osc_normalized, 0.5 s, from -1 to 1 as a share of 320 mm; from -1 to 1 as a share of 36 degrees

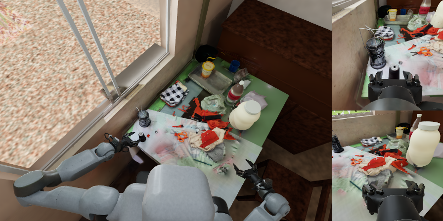R 292 -462 162, 75 30 -59, 36 -93 -1, 89. L 424 213 121, 62 -46 -64, -58 -81 1, 67. Camera 34 -9 1305, 45 3 -89, 8 -100 1

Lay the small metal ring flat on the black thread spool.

[0.000, 0.000, 0.000, 0.000, 0.000, 0.000, -1.00, 0.156, -0.223, -0.065, 0.315, 0.558, 0.269, -0.51]
